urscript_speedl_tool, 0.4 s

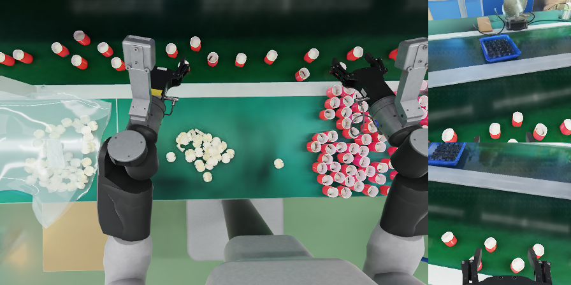R 328 580 188, -13 58 80, 99 0 16, 70. L -104 578 189, 10 57 81, 99 2 -14, 70. Camera 731, 1 100 0, 100 -1 0

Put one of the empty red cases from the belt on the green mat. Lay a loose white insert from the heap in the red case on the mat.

speedl(in_tool([-0.023, -0.011, 0.010, 0.23, -0.04, -0.16]), a=5) # right
rq_move(0) # right
speedl(in_tool([-0.036, 0.005, -0.009, -0.12, -0.27, 0.10]), a=5) # left
rq_move(0) # left
